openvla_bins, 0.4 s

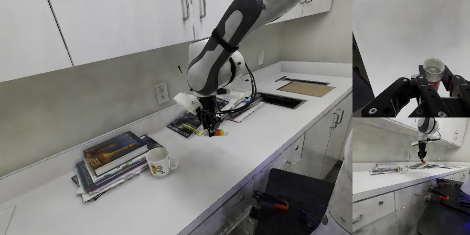R 129 58 736, 15 87 48, -45 -37 81, 29. Camera 534, -14 -89 -43

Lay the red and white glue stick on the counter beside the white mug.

183 169 157 145 128 74 1
